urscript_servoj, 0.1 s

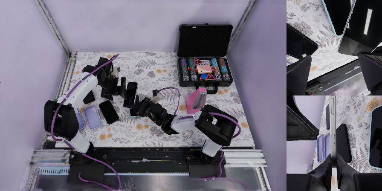R joints 58 96 34 49 16 63, 248 74 129, 72 66 -22, 21 -50 -84, 8. L joints -17 94 78 -58 18 -15, 289 153 148, 16 -38 -91, -13 -92 37, 86. Camera -171 6 965, 50 1 -87, 1 -100 -1
servoj([1.0144, 1.6776, 0.5969, 0.8543, 0.2737, 1.0979]) # right
rq_move(232) # right
servoj([-0.3007, 1.6320, 1.3574, -1.0145, 0.3183, -0.2558]) # left
rq_move(5) # left

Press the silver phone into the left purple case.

rq_move(255) # right
servoj([-0.3513, 1.6390, 1.4288, -0.9500, 0.4020, -0.2149]) # left
rq_move(7) # left
